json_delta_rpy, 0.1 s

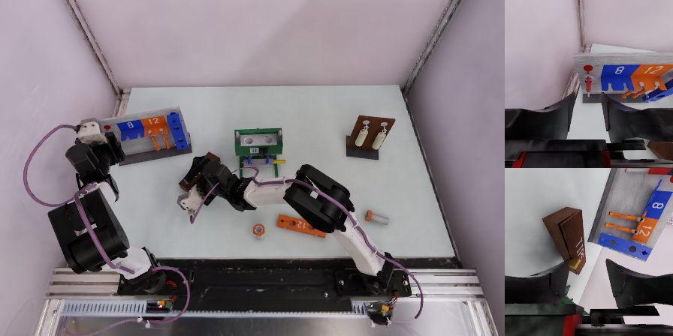R 347 199 65, 51 70 -49, 28 40 87, 75. L 384 477 155, 95 21 -23, 22 -98 0, 53. Camera -179 16 960, 51 2 -86, 1 -100 -1

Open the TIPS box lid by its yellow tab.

{"right": {"position": {"x": 2.7, "y": 4.2, "z": 4.1}, "rotation": {"roll": -0.7, "pitch": 0.8, "yaw": 0.0}, "grip": 0.89}}
